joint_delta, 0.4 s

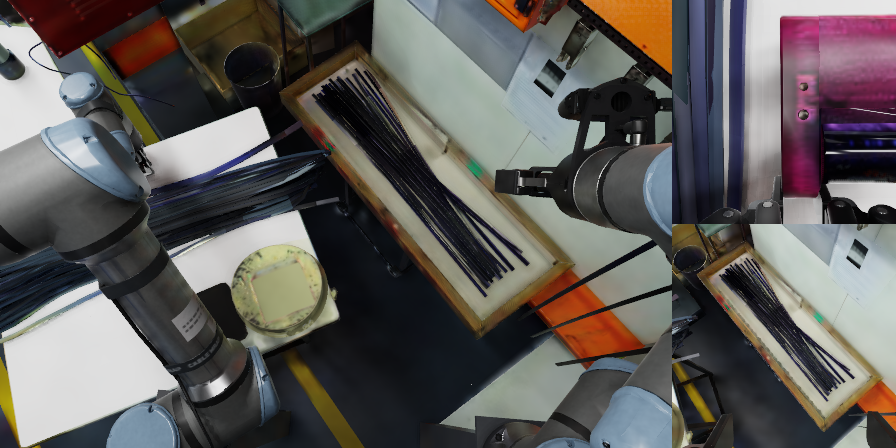R joints -41 -53 -111 -86 70 44, 369 -227 512, 47 3 -88, 3 -100 -2, 88. L joints -56 -128 -98 -43 90 -83, 597 554 42, 0 0 -100, 89 46 0, 23. Camera 77 -1 1072, 36 6 -93, 8 -100 -4

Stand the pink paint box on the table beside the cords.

L500488497512500499477
